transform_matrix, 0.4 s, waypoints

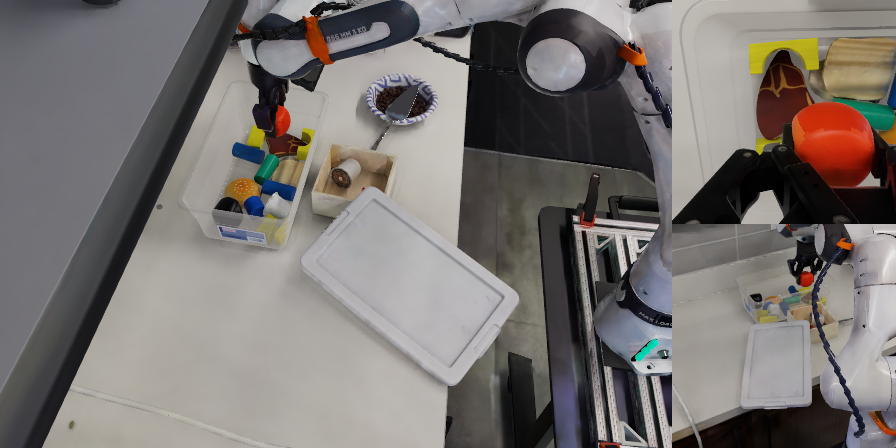R 689 -242 99, -1 1 -100, 8 100 1, 50. Camera 434 612 972, 9 -59 -80, -99 -16 0
matrix: -0.997 0.082 -0.009 0.689 0.081 0.997 0.010 -0.242 0.010 0.010 -1.000 0.099; gripper: 0.050

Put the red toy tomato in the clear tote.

matrix: -0.998 0.056 -0.007 0.687 0.056 0.998 0.004 -0.247 0.008 0.004 -1.000 0.062; gripper: 0.011
